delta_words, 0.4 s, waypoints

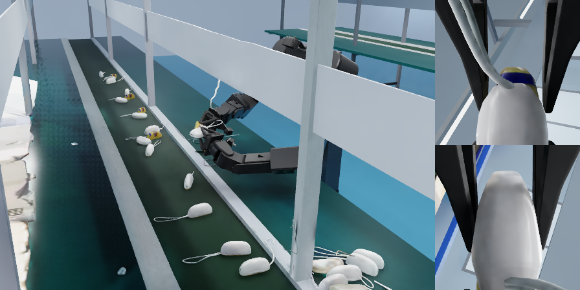R -72 581 1825, -57 3 -82, 31 -92 -25, 32. L -64 594 1785, -57 -42 71, -33 91 27, 29. Camera 808, 0 34 94, 100 0 0

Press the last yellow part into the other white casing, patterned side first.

R left 6 up 3 near 2 tipaway 5 ccw 14 tipright 4 open 1 L near 1 tipaway 0 close 13
